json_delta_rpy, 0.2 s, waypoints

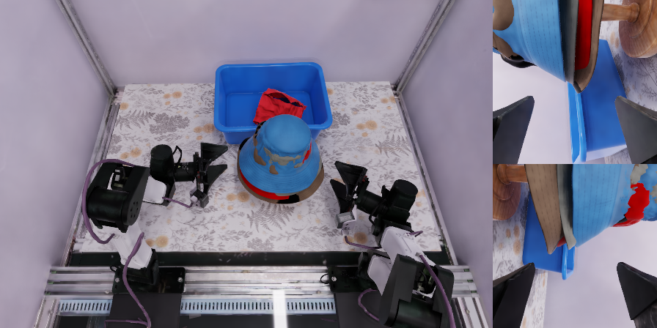R 258 -227 165, 53 84 -8, 4 7 100, 92. L 325 97 148, 11 -99 -8, -7 8 -99, 92. Camera -186 16 976, 51 1 -86, 0 -100 -2

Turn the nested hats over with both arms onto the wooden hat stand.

{"right": {"position": {"x": 0.5, "y": -1.9, "z": -4.7}, "rotation": {"roll": 0.4, "pitch": 1.0, "yaw": -1.0}}, "left": {"position": {"x": 2.8, "y": 3.3, "z": 8.8}, "rotation": {"roll": 0.0, "pitch": -2.4, "yaw": 0.9}, "grip": 1.00}}
